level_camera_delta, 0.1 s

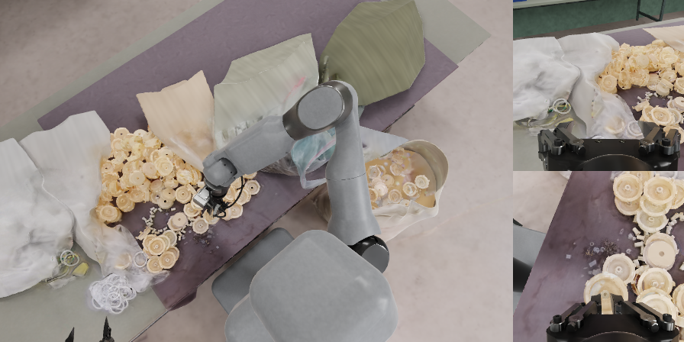R -156 1115 184, -18 94 -29, -84 0 55, 12. L -457 958 -142, -27 56 79, 95 2 31, 88. Camera 1201, 0 95 30, 100 0 0

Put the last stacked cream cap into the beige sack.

R504487492500500500491
